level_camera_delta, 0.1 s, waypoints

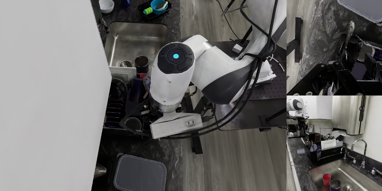R 54 633 230, -2 100 0, -98 -2 -22, 44. Camera 926, 0 89 46, 100 0 0

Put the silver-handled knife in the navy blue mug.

R493509482500500498501
